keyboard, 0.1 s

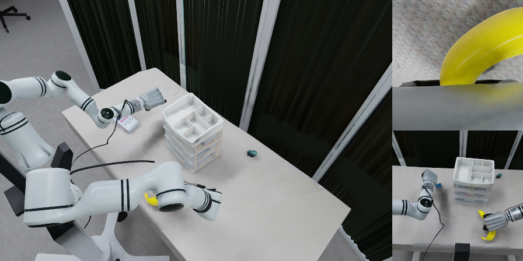R -99 942 483, 24 95 20, -95 19 24, 33, tips -17 93 117, -34 122 142, -33 83 87, -45 85 69, -60 79 59. L -201 881 900, -11 88 46, 88 -13 47, 57, tips -10 88 127, 6 134 149, 14 81 85, 30 85 76, 47 83 69. Camera 967, 0 76 64, 100 0 0

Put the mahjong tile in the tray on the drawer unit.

R> d1 f1 x33 L> d15 f5 s1 k8 q6 l6 z7
